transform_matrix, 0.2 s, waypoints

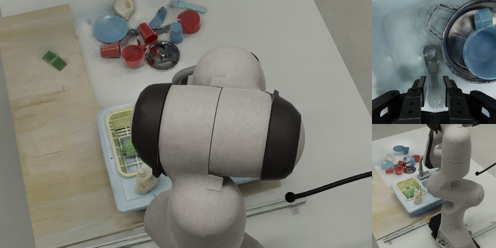R 316 -170 83, 2 -6 -100, 26 97 -5, 21. Camera -243 109 1294, 45 -12 -88, -26 -96 0
matrix: -0.967 0.256 0.020 0.316 0.254 0.966 -0.056 -0.170 -0.034 -0.049 -0.998 0.083; gripper: 0.021

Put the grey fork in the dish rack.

matrix: -0.966 0.257 0.030 0.323 0.256 0.966 -0.037 -0.173 -0.038 -0.028 -0.999 0.060
